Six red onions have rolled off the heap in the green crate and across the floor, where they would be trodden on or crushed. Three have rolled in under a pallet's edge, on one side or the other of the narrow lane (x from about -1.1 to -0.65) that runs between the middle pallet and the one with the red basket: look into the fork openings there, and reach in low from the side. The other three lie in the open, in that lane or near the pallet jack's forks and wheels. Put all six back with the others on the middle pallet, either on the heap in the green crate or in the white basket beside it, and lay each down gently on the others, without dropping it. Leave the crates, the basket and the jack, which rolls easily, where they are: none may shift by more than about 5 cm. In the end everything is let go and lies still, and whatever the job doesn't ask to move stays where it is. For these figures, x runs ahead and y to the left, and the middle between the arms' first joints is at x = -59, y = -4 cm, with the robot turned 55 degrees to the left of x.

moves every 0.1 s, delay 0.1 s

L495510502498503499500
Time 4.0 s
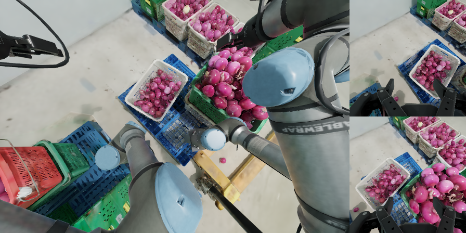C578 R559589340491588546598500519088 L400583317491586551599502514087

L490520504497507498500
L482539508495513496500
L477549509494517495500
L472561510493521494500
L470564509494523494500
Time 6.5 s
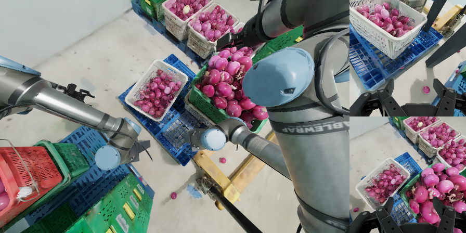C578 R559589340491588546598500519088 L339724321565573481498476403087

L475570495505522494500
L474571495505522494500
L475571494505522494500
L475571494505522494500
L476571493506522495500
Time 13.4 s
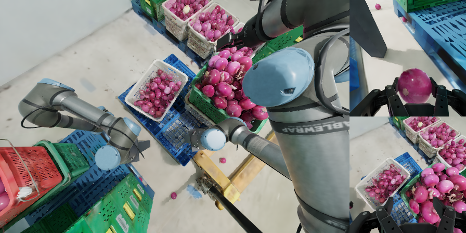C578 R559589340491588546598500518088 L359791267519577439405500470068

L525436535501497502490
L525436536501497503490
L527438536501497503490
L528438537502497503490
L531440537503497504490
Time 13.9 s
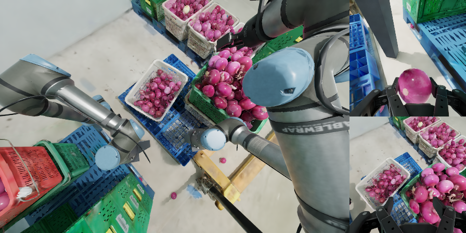C578 R559589340491588546598500518088 L370765281519578441406497466068

L532440538504497504490
L534443539505498505490
L535445540506498505490
L539449543507498506490
L541452544508498505490
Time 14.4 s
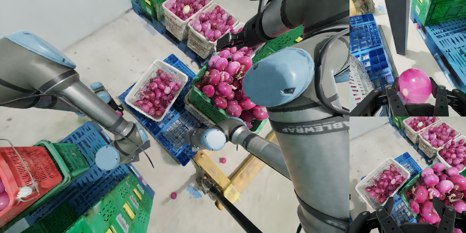C578 R559589340491588546598500518088 L387737301515584448408493462068

L546462548509498505490
L548469550510498505490
L551481554510498505490
L551487556511498505490
L552498557511499505490
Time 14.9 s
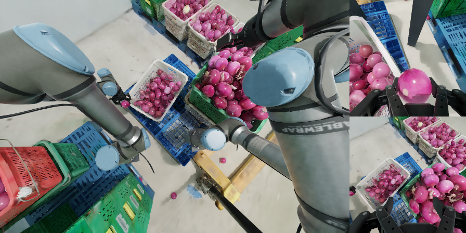C578 R559589340491588546598500518088 L407725321510591460409492458068

L553503557511499504490
L553511556511499504490
L553514555511498503490
L553519553512498504490
L553520553512498503490
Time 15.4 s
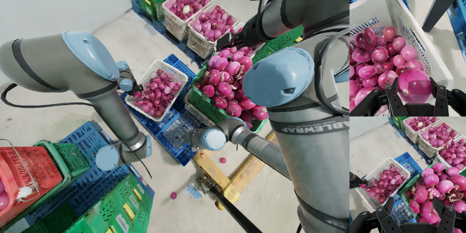C578 R559589340491588546598500518088 L433729348504598479411494455067

L552525551512498503490
L551528551512498502490
L546533544511499502490
L541535539510499502490
L523537522506499501490
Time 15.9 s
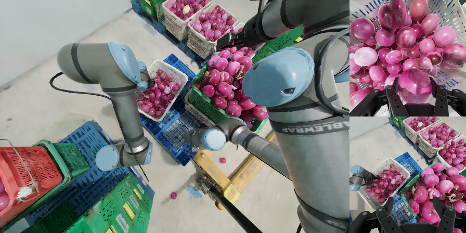C578 R559589340491588546598500518088 L455742370501600497412499452067

L510537509
L500529499
L501522500
L501510501
L501505501
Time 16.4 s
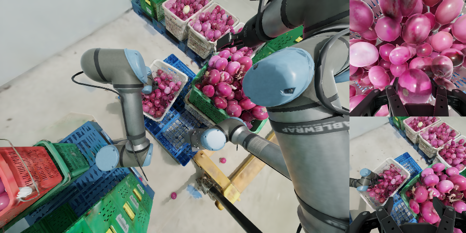C578 R559589340491588546598500518088 L457755372500600500413500451067

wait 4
L501501499
L500501498
L500502498
L500502497
L500502498
L500502497
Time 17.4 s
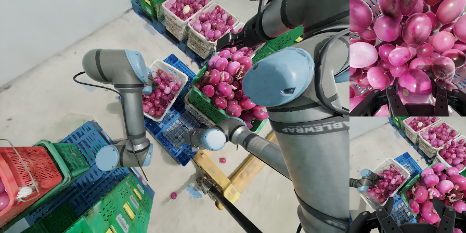C578 R559589340491588546598500518088 L457755371500600500413500451067

L500502498
L500502498
L500502498
L500503498
L500503498
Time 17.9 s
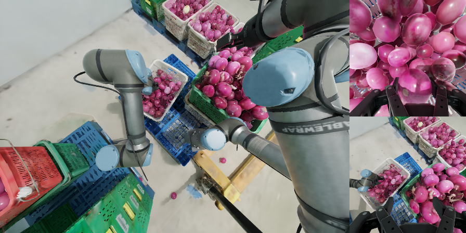C578 R559589340491588546598500518088 L457756371500600500413500451067

L500503498
L500502498
L500502498
L500502498
L500503499
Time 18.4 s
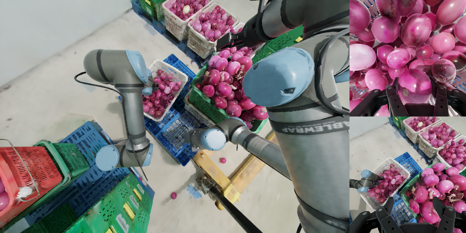C578 R559589340491588546598500518088 L457757370500600500413500451067

L500503499
L500503499
L500502499
L500502499
L500503499
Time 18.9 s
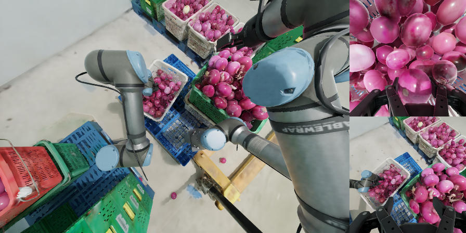C578 R559589340491588546598500518088 L457758370500600500413500451067

L500503500
L500503500
L500502501
L500503500
L500503500
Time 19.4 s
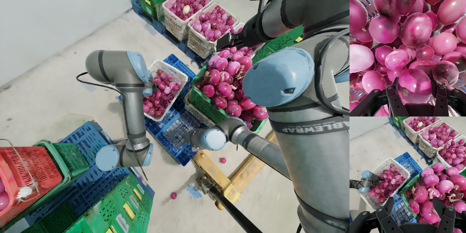C578 R559589340491588546598500518088 L457760369500600500413500451067

L500503500
L500502501
L500502501
L500502501
L500502500
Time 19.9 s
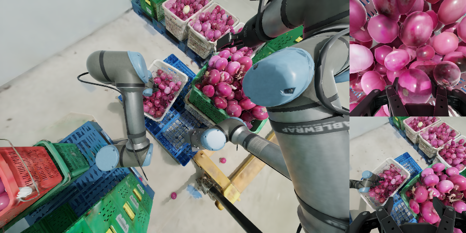C578 R559589340491588546598500518088 L457761369500600500413500451067

L500502500
L500502500
L500503500
L500502501
L500502501
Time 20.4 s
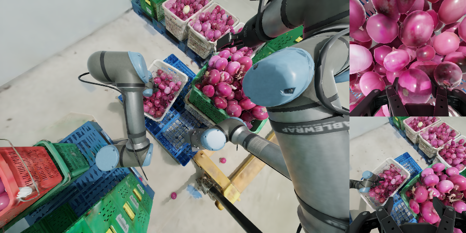C578 R559589340491588546598500518088 L457762369500600500413500451067

L500502500
L500503500
L500503500
L500502500
L500502500
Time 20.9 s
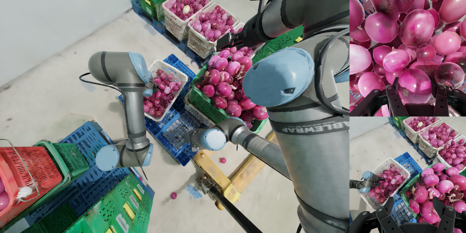C578 R559589340491588546598500518088 L457763369500600500413500451067

L500502501
L500503501
L500502501
L500502500
L500502500
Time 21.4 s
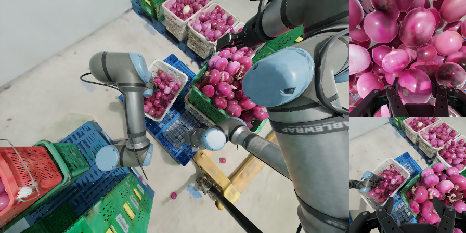C578 R559589340491588546598500518088 L457764369500600500413500451067

L500502500
L500502500
L500502501
L500503501
L500502501
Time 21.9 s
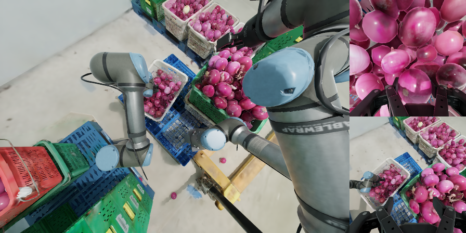C578 R559589340491588546598500518088 L457765369500600500413500451067

L500502500
L500502500
L500503500
L500502500
L500502501
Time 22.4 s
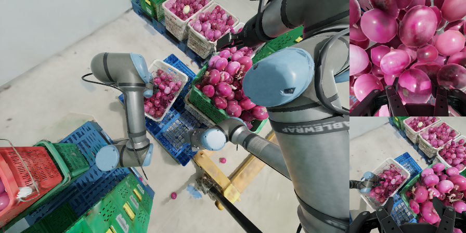C578 R559589340491588546598500518088 L457766369500600500413500451067

hold
L500502500
hold
L500500500
hold
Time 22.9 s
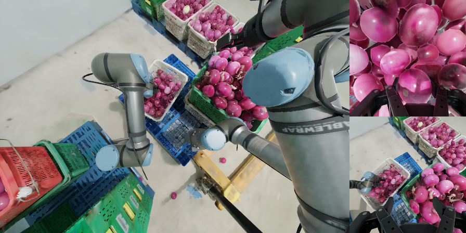C578 R559589340491588546598500518088 L457766370500600500413500451067

hold
L500499500
hold
L500498500
L500498500
L500498500
L500498500
L500498500
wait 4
L500500500500500500520
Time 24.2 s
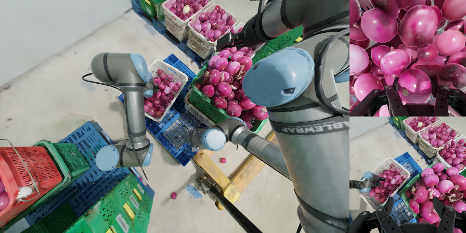C578 R559589340491588546598500518088 L457766370500600500413500451067

L500500500500500500520
L500489500500500500520
L500479500500500500516
L500470500
L501469500
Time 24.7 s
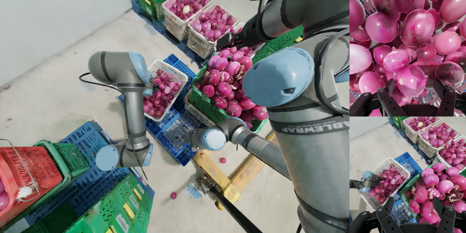C578 R559589340491588546598500518088 L457761370500600500413500451087

L493463499499499499500
L484458498498497499500
L463455497496494497500
L449455496495491496500
L435460494494489494500
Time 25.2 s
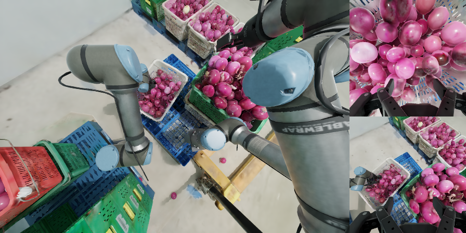C578 R559589340491588546598500518088 L447741369504600496416501446087

L432465493494488494500
L429476491494487493500
L427481491495487493500
L426491489495486491500
L425497487495486490500
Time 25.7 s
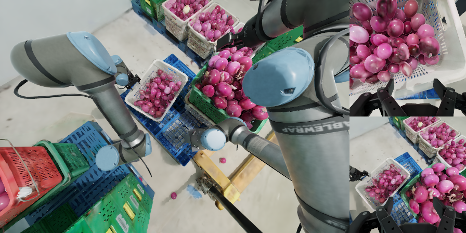C578 R559589340491588546598500518088 L418730365514598489427503431087

L428511481495485488500
L431521477495484488500
L441535471495483486500
L449543467495482485500
L461553462495482484500
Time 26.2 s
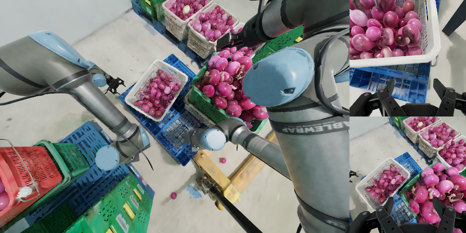C578 R559589340491588546598500518088 L385740355538592488451509414087

L467556460495482484500
L476560459496482484500
L480562459497482484500
L486564459497482485500
L488565460497483485500
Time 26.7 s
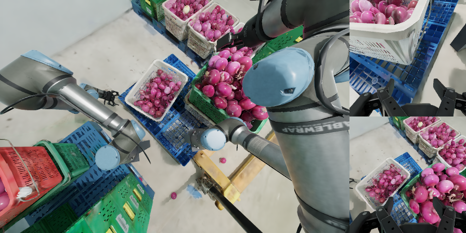C578 R559589340491588546598500518088 L373766337562579497480512403087

L494566460497482486500
L497567461498482486500
L503567463498482486500
L506568464498482486500
L513569468498482486500
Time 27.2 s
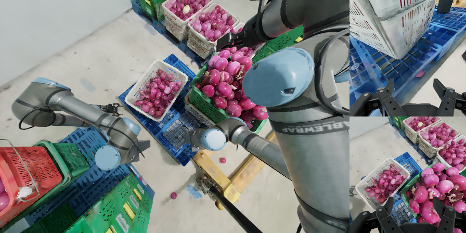C578 R559589340491588546598500518088 L372796320576563513510509401087

L517570470498482487500
L523566478499484488500
L527562482499485489500
L528551490499489491500
L526542494499491492500
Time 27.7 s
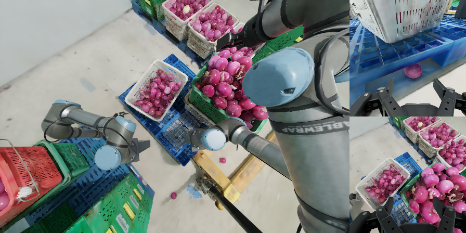C578 R559589340491588546598500518088 L381825310581550532535503406087

L520527498500494495500
L515520499500495496500
L508509499
L504505499
hold
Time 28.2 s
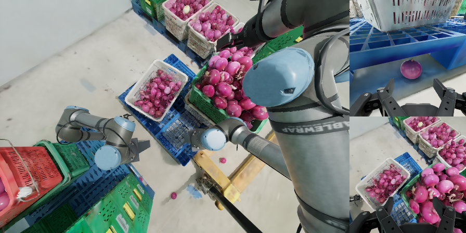C578 R559589340491588546598500518088 L387832309581545536541500409087

hold
hold
L509506505
L518511509
L527517515
L530518515
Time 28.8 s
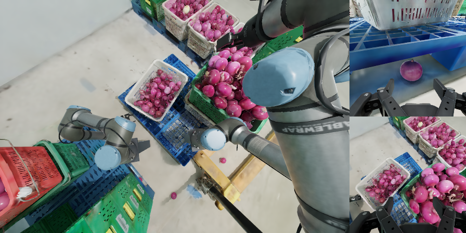C578 R559589340491588546598500518088 L392836312581545537541500409087

L529517515
L527514512
L525513511
L525514511
L520511509
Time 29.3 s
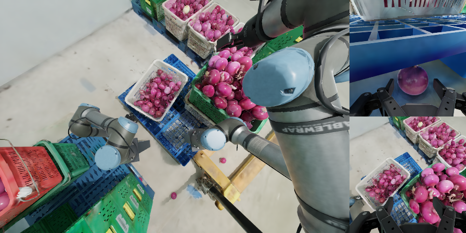C578 R559589340491588546598500518088 L403842317581545537541500409087

L516509507
L508504504
L504502502
hold
hold
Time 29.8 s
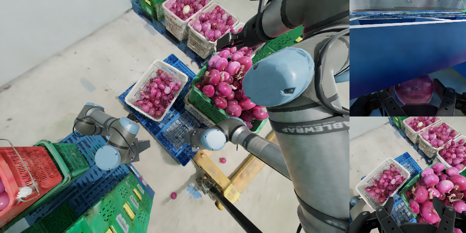C578 R559589340491588546598500518088 L408845319581545537541500409087

L500500500500500500460
L500500500500500500460
L500500500500500500460
L500500500500500500460
L493494496500500500460
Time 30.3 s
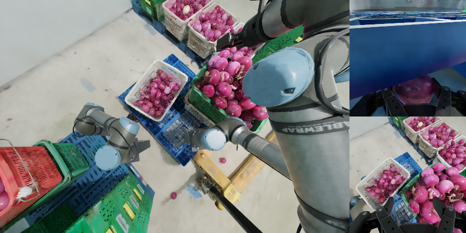C578 R559589340491588546598500518088 L408845319581545537541500409078

L485489493500500500460
L472481488
L465479486
L457478476498500501490
L454480468495500503490
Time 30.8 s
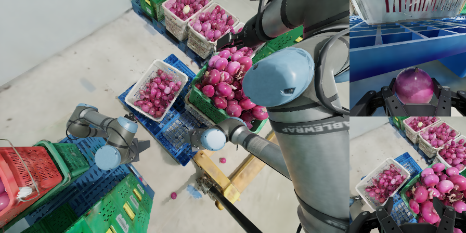C578 R559589340491588546598500518088 L397838314581546536541500409078

L458465466491501504490
L465450470489501505490
L477434478488502505490
L484430483487502505490
L494426490487502505490
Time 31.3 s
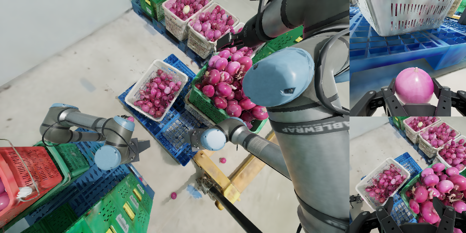C578 R559589340491588546598500518088 L383815301578556526539487409078

L498426493488501505490
L503426496489501506490
L505426497489501506490
L509427500488501507490
L511427501489501508490
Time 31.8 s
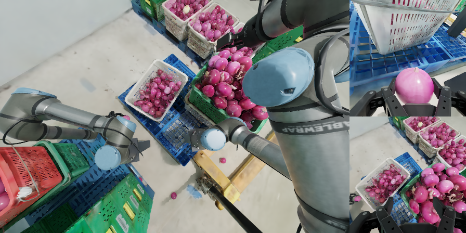C578 R559589340491588546598500518088 L384785299574566514539475412078

L515428504489500509490
L517428505490500509490
L521430508490499510490
L523431509491500511490
L529434513491499513490
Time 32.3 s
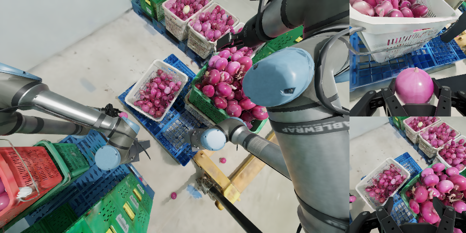C578 R559589340491588546598500518088 L393749301562578501544466417078

L533437516491499513490
L541445523492499514490
L546452528494499513490
L553465535495499513490
L555474539496499513490
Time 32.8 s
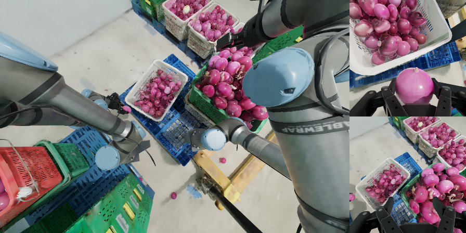C578 R559589340491588546598500518088 L410727310546588493552467421078

L558487543497499513490
L558493545498499512490
L559501545499499511490
L559505545499499510490
L559511544500498510490
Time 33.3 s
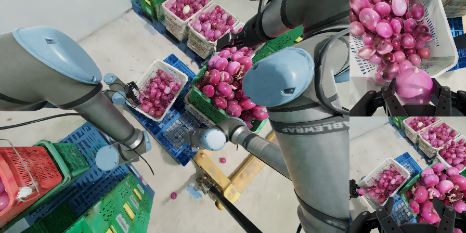C578 R559589340491588546598500518088 L439722331527596490559475424078

L558513544501498510490
L558517543502497510490
L558518543502497510490
L558523541503497510490
L557525540504497510490
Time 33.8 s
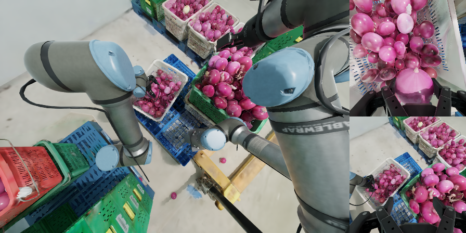C578 R559589340491588546598500518088 L466730350512599493566487426078

L554531537505497509490
L551533536505497509490
L537538525503498506490
L524539516502499504490
L508537505
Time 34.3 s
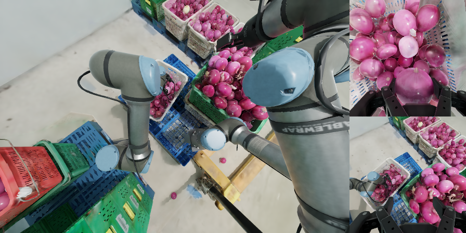C578 R559589340491588546598500518088 L485745363501600499569499428078

L502533502
L499526500
L499520501
L500510501
L500505499
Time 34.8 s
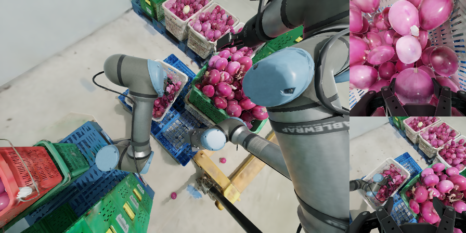C578 R559589340491588546598500518088 L486755364500600500569500428078

L500500500
L500500500
L500496499
L501498500
L501498501
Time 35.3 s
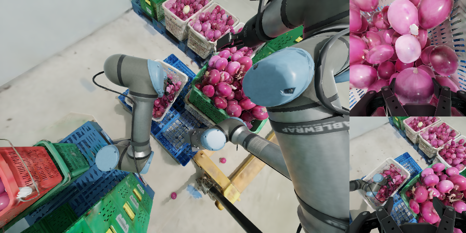C578 R559589340491588546598500518088 L486755363500600500569500428077

L500498501
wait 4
L500500500
L501501501
hold
L501502501
L501503500
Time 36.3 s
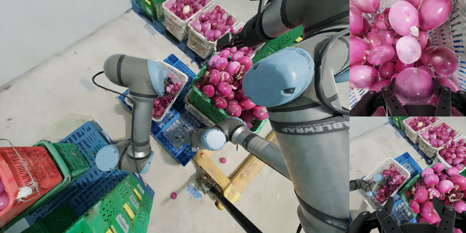C578 R559589340491588546598500518088 L486755364500600500569500428077

L501503500
L501503500
L501503500
L501504500
L501503501
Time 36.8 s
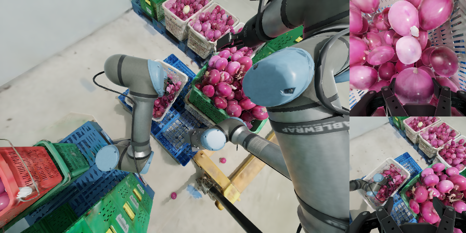C578 R559589340491588546598500518088 L486755364500600500569500428077

L501503500
L501502501
L501502500
L500502501
L501503501
L501503501
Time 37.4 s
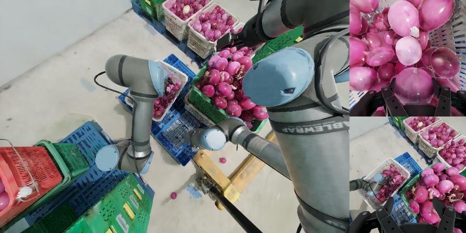C578 R559589340491588546598500518088 L487756365500600500569500428077

L501503500
L500503500
L500503500
L500500500
L500500500
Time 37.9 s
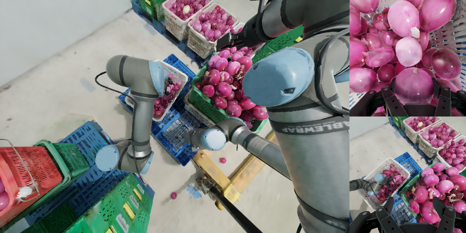C578 R559589340491588546598500518088 L487757365500600500569500428077

hold
hold
L500499500
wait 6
L501500501
hold
L501500502
L501501502
L501501502
L501502501
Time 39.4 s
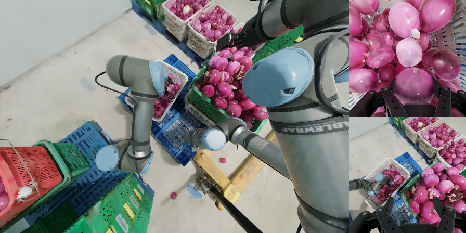C578 R559589340491588546598500518088 L487757366500600500569500428077

L501503500
L501503500
L500503500
L500503500
L500504500
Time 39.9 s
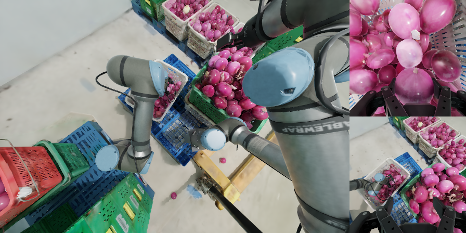C578 R559589340491588546598500518088 L488757366500600500569500428077

L500503500
L500503499
L500500500
hold
L500499499
L500498499
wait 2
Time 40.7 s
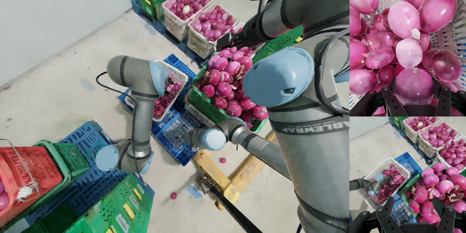C578 R559589340491588546598500518088 L488757366500600500569500428077

hold
hold
L500499501500500500514
L500499501500500500510
L500488501500500500510
L500476501500500500509
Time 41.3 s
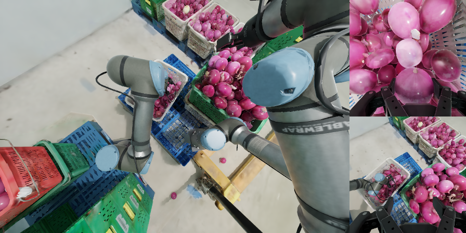C578 R559589340491588546598500518088 L488756366500600500569500428087

L502459491500501500500
L504450481500503500500
L509449461500506501500
L512454448500509501500
L516465436499510502500
